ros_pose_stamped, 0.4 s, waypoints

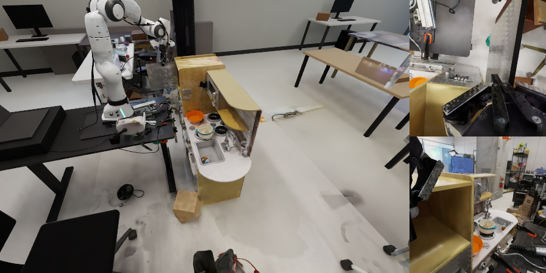R 347 379 417, -22 -1 -98, -19 98 4, 0. Camera 339 -1246 999, 17 72 -67, 97 -23 0
pose: {position: {x: 0.3468, y: 0.3792, z: 0.4171}, orientation: {x: 0.098, y: -0.989, z: -0.008, w: 0.108}}
gripper: {position: 0.0003}

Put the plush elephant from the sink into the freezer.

pose: {position: {x: 0.3687, y: 0.2377, z: 0.3615}, orientation: {x: 0.069, y: -0.997, z: -0.015, w: -0.001}}
gripper: {position: 0.0008}
